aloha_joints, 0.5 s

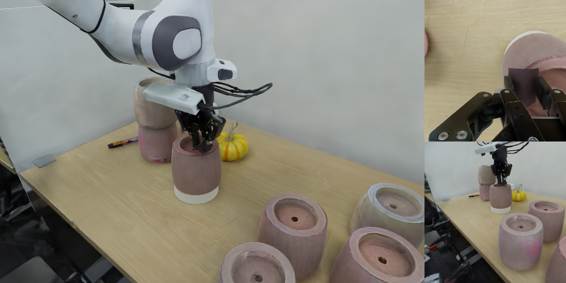R joints 1 -2 -1 -129 -1 131 1, 528 -4 190, 5 -2 -100, 2 100 -2, 32. Camera 76 -368 556, 69 50 -52, 59 -81 0
[0.020, -0.040, -0.019, -2.260, -0.022, 2.290, 0.019, 0.36]

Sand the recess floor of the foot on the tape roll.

[-0.049, -0.079, -0.102, -2.345, -0.007, 2.299, -0.158, 0.00]
